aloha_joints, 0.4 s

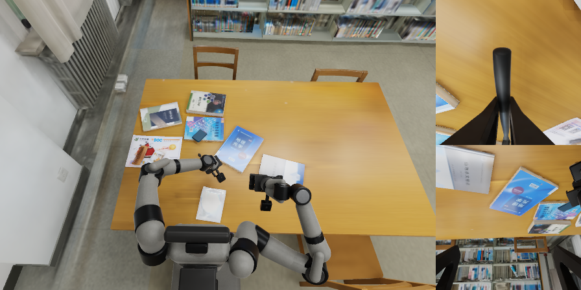R joints 47 77 109 -140 20 -67 -90, 283 -255 346, 57 0 -82, 3 100 2, 89. L joints -68 10 -91 -76 -24 15 -62, 463 -13 64, 18 14 -97, -59 81 1, 11. Camera -117 -45 1287, 52 -1 -85, 2 -100 2
[-1.190, 0.176, -1.593, -1.334, -0.413, 0.260, -1.089, 0.12, 0.825, 1.344, 1.907, -2.450, 0.347, -1.162, -1.571, 0.99]

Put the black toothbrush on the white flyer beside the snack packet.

[-1.224, 0.287, -1.595, -1.308, -0.482, 0.042, -0.996, 0.06, 0.825, 1.344, 1.907, -2.450, 0.347, -1.162, -1.571, 0.99]
